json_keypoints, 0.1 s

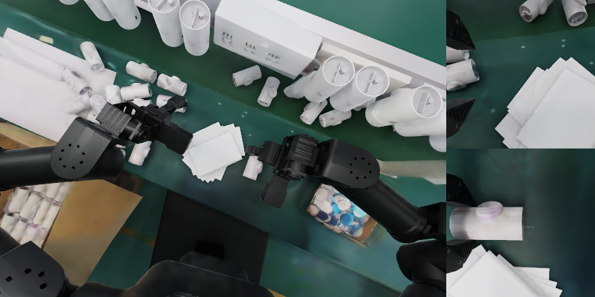R 324 -72 29, 3 19 -98, 13 97 19, 44. L 383 199 90, 41 -14 -90, -86 27 -43, 69. Camera 264 29 764, 7 2 -100, 23 -97 0
{"right": {"points": [320.6, -94.4, 147.4, 319.4, -103.2, 23.5, 327.9, -41.2, 35.4]}, "left": {"points": [334.4, 215.5, 198.0, 344.9, 211.0, 70.5, 421.9, 187.3, 109.0]}}

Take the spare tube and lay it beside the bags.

{"right": {"points": [321.9, -93.0, 144.5, 323.5, -82.5, 24.5, 326.2, -63.0, 28.0]}, "left": {"points": [332.5, 212.3, 197.1, 343.3, 208.5, 69.5, 421.6, 188.6, 108.2]}}
